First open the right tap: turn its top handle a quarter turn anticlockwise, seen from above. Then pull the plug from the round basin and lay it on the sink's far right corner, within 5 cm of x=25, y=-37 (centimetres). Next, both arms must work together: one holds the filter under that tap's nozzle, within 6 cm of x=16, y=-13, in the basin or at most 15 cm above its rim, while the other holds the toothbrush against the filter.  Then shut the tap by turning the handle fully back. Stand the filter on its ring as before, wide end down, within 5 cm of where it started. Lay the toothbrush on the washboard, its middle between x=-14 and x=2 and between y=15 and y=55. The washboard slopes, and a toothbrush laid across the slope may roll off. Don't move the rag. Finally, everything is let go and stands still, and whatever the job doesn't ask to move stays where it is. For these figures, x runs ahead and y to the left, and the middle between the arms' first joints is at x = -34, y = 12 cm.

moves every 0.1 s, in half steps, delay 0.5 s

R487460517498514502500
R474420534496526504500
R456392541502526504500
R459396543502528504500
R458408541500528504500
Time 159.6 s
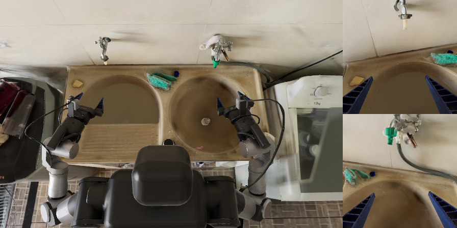C573 R562733345474529592596499527104e583742228 L402734342524528593597498476104e381740218

R460418540498530504500
R466434540498532504500
R468446538498532504500e463414614
R470460536496532504494e517348579
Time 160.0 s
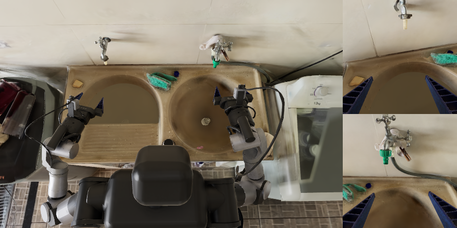C573 R558717352495531595600504504104e583737249 L402734342524528593597498476104e381740218

R476464536496534502494
R490472533494538500493
R490472533496536500500
R490474531496536500494
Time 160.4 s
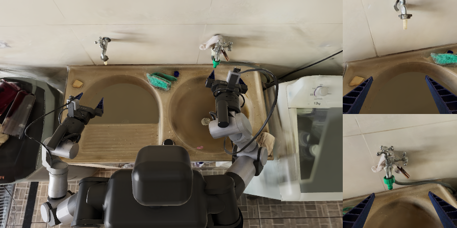C573 R552703360516533593597509480104e580719276 L402734342524528593597498476104e381740218

R490478531496536502500e421390527
R490478531498536502495
R488478531498536504500
R488484527496534504494
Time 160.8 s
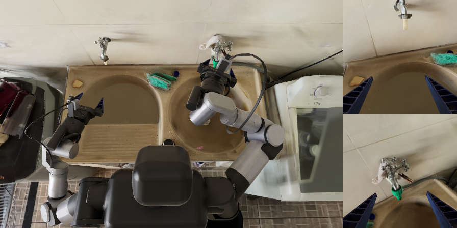C573 R547698367537538585589512456095e577687288 L402734342524528593597498476104e381740218

R493484522498530504500
R497488518498524504500
R499492510498514502500
R498494506500512502500e464480496
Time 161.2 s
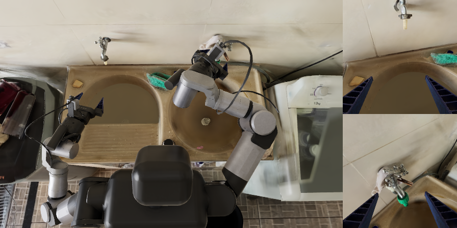C573 R543694373556542572574513434088e562670294 L402734342524528593597498476104e381740218

R496496508500512502500e456480497
R497488512500512500500
R497494510498514502500
R495494510498514502500
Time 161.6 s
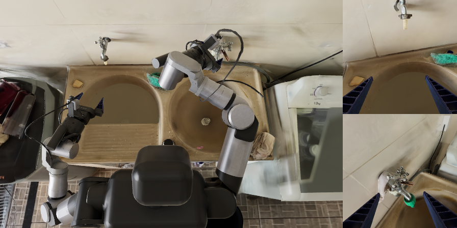C573 R542692377566544561562514423084e546665297 L402734342524528593597498476104e381740218

R498494508500512502500
R502496502502506502500
R502498500
hold
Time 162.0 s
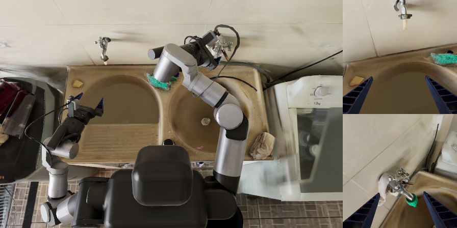C573 R541691379570546555555514418084e538664296 L402734342524528593597498476104e381740218

hold
hold
R515508511500502500500
R527516522500504500500
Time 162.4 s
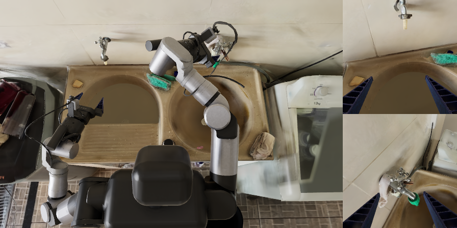C573 R540691380572546551551514415084e531665297 L402734342524528593597498476104e381740218

R523514515
R519512513
R519514517500502500500
R523516515
R512508507
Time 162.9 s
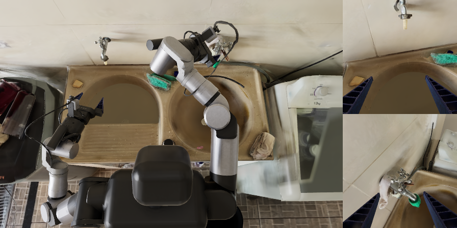C573 R543692382573546551550514415084e531666297 L402734342524528593597498476104e381740218

R512506505
R515508509
R515508509
R512508507
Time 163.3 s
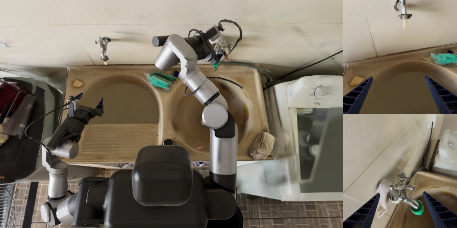C573 R546695385573547549549514414084e531668298 L402734342524528593597498476104e381740218

R510508507
R512508507
R510504505
R506502502500500500460
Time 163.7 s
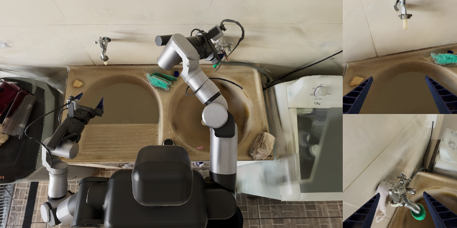C573 R549696386573547549549514414084e531669298 L402734342524528593597498476104e381740218

R504500500500500500460
R502502500500500500475
R500502500500500500492
R502502500500500500492
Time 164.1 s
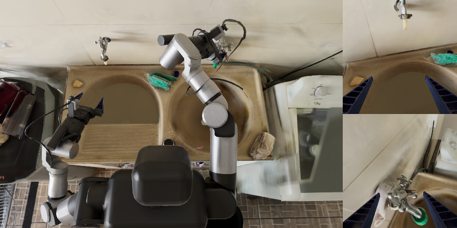C573 R550697388573547549549514414084e531670298 L402734342524528593597498476104e381740218

R502502500500500500492
R500502500
R500502500
hold
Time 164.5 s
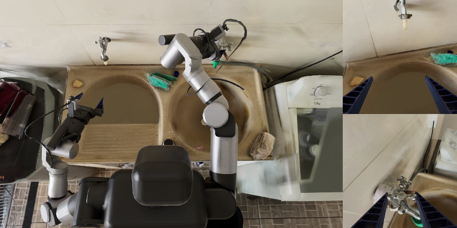C573 R551697388573547549549514414053e532670298 L402734342524528593597498476104e381740218

hold
R500500502500490498490
R500500502500480496490
R498500504500470494490
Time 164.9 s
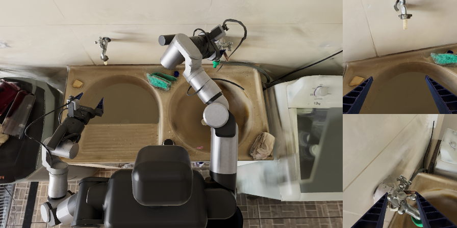C573 R551697388573546549549514414053e535669298 L402734342524528593597498476104e381740218

R496500504500464494490
R496502504500460494490
R496502502500460494490
R496500502500460492490
R496500502500462492490
R496502502502462494490
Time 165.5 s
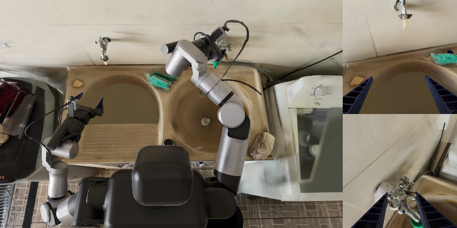C573 R550697388564544562564513425053e548667296 L402734342524528593597498476104e381740218

R496502502502462494490
R496502502500462494490
R496500502500462494490
R496500502502462494490
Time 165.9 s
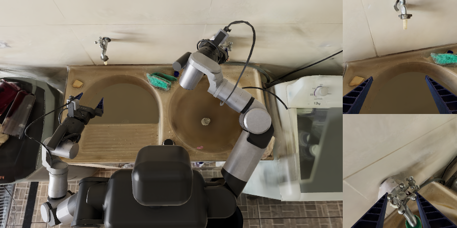C573 R550697388546542578583509446053e566666291 L402734342524528593597498476104e381740218

R496500500502462494490
R496502500502462494490
R496502500502462494490
R496502500500464494490
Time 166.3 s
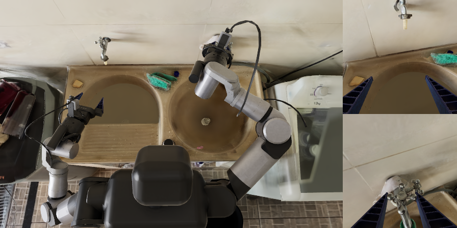C573 R549697389524540588596506471053e579666283 L402734342524528593597498476104e381740218

R496500500500464494490
R496500500500464494490e523514477
R496502500502464494490e517514483
R496500500502464496490
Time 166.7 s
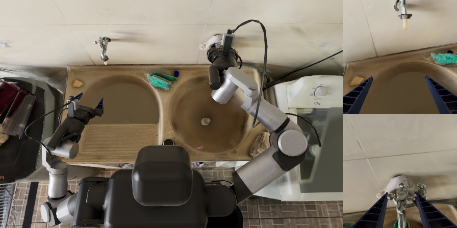C573 R548697389500539592600501499053e588667274 L402734342524528593597498476104e381740218

R496502500500464496490
R498502500500470496490
R498500500500474496490
R498502500500486498490
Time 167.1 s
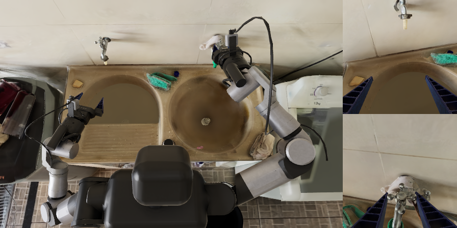C573 R547697389477539589596496526053e593668269 L402734342524528593597498476104e381740218

R500502500
hold
hold
hold
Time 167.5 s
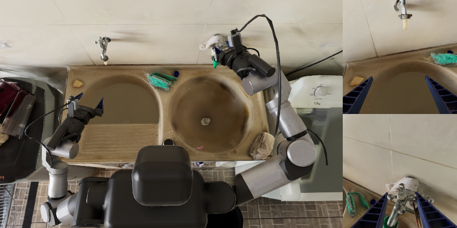C573 R547697388458540582587493548053e594670268 L402734342524528593597498476104e381740218

R500502500498500500528
R500502500498500500528
R498500500500500500519
hold
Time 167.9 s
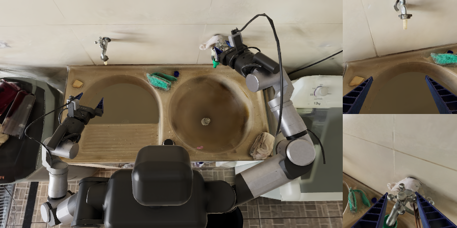C573 R547697388457540581587492549053e594671269 L402734342524528593597498476104e381740218

hold
hold
hold
R511488479
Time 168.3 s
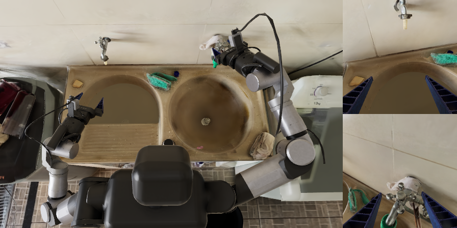C573 R547697388457540581587493549080e594671268 L402734342524528593597498476104e381740218

R520480461
R525474452
R521478451
R521490449496502500500
R519500447494504498500
R511520451490506497500
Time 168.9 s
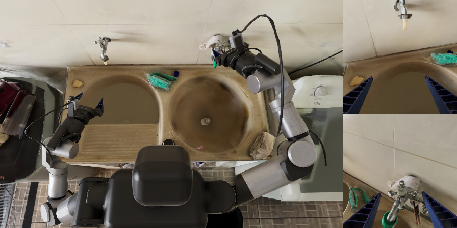C573 R549695385458540581587492549080e596670265 L402734342524528593597498476104e381740218

R507534455486510497500
R502546460484510497500
R498546464486510497500
R496550466486510497500
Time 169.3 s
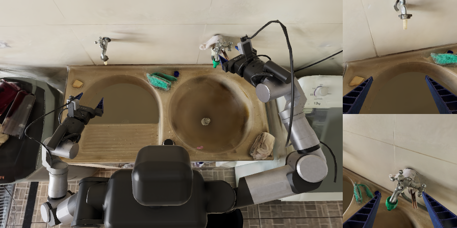C573 R554693374459542581588494548080e600667256 L402734342524528593597498476104e381740218

R496550466484510495500
R498550466484510495500
R496548468486510497500
R498550466484510497500
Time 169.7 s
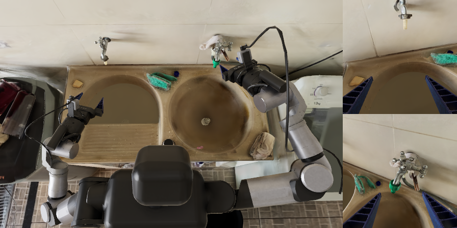C573 R555701366466552579591497541080e601666251 L402734342524528593597498476104e381740218

R500552466484510497500
R498552468486510497500
R496554468484510495500
R496556470486510497500
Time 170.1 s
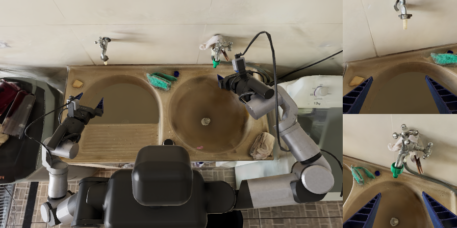C573 R555711359474561575594499533080e601666250 L402734342524528593597498476104e381740218

R496556472488508497500
R496558474486508497500
R497558478488508499500
R497558480490506499500
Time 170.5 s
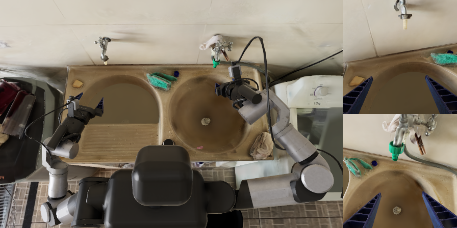C573 R555722353482570569597500525080e601666250 L402734342524528593597498476104e381740218

R497560480490506499500
R497560484492506498500
R499562484492506498500e501528516
R497562486492504500495e503530518
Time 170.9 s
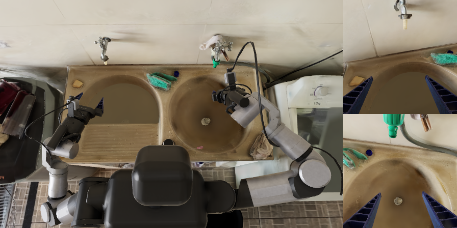C573 R555733348488576564598500519080e601668253 L402734342524528593597498476104e381740218

R495560488494504502495
R495558490494504500500
R495562486492504500500
R497560488494506500500
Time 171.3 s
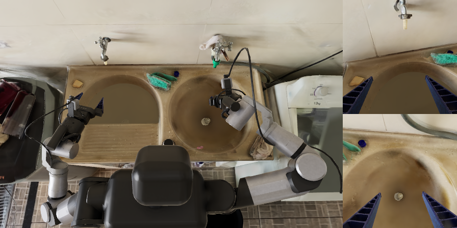C573 R555745345492579560599500514080e600671257 L402734342524528593597498476104e381740218

R501560490494506498500
R499562488492506498500
R499562490492506500500
R499560490494506500495
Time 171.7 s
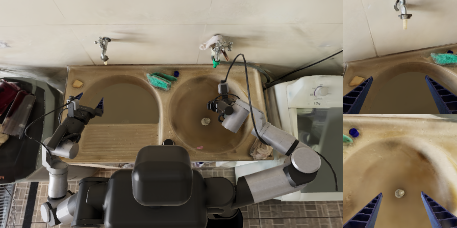C573 R553757343493582557599501511076e600676260 L402734342524528593597498476104e381740218

R501560490494506500495
R499560488494504500495
R499560488494506500500e495544512
R499560488494506498500e493546512
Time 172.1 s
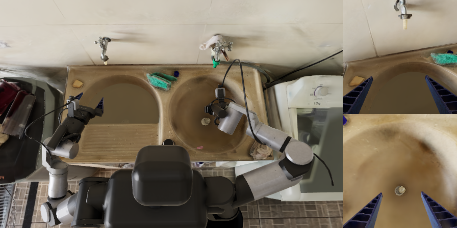C573 R553769341496584554600501507076e599681265 L402734342524528593597498476104e381740218

R499560490494506500500
R500558492494506500500
R501560490494506500500
R499560490494506500500
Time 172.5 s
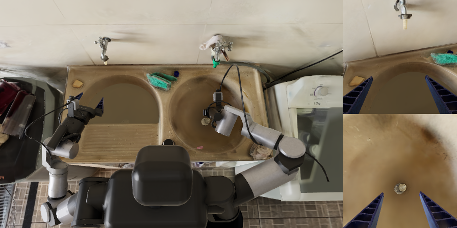C573 R553781339498586551600501503069e597688268 L402734342524528593597498476104e381740218

R501562488492506498500
R499560488494506498495
R501558490494506500495
R501556488494506500495
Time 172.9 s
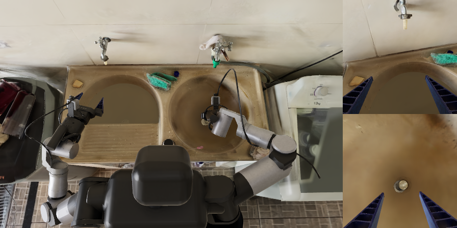C573 R552793338500588547600501499069e595696271 L402734342524528593597498476104e381740218

R502546492496504498500e490540499
R500538492496504500500e492536496
R502520498
R502516500
